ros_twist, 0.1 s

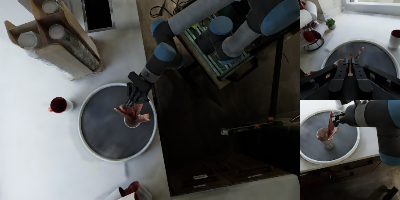R 647 72 263, 80 21 -56, 16 -98 -14, 4. Camera 620 182 1095, -6 -8 -99, -81 59 0

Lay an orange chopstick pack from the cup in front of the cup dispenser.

twist: {linear: {x: -0.019, y: -0.020, z: 0.115}, angular: {x: 0.00, y: 0.00, z: 0.00}}
gripper: {position: 0.000}
